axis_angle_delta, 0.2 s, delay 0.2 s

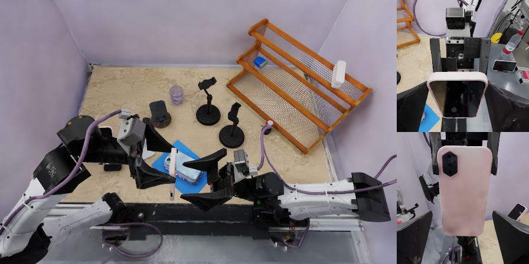R 37 35 355, 12 86 50, 98 -1 -21, 88. L 54 69 418, -3 -100 -9, -98 1 22, 76. Camera -152 11 957, 48 -1 -88, 0 -100 1

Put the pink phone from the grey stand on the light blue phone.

right position: 0.4 2.2 1.1; rotation: -0.53 0.85 0.01 0.9; gripper: 8.9
left position: 0.0 0.0 -0.2; rotation: 0.71 0.40 0.58 0.7; gripper: 6.2
